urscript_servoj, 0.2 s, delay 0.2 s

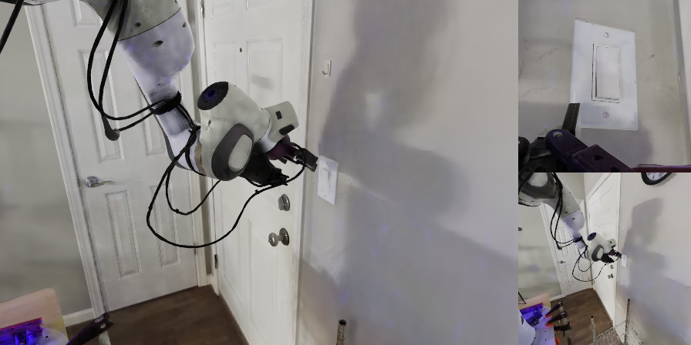R joints 7 22 2 -130 -2 206 2, 709 116 247, 80 13 -58, -17 99 -1, 88. Camera 141 -479 525, 55 76 -35, 81 -59 -1
servoj([0.1202, 0.3786, 0.0354, -2.2607, -0.0340, 3.5909, 0.0268])
rq_move(0)

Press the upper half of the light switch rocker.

servoj([0.1328, 0.3836, 0.0220, -2.2502, -0.0410, 3.5992, 0.0419])
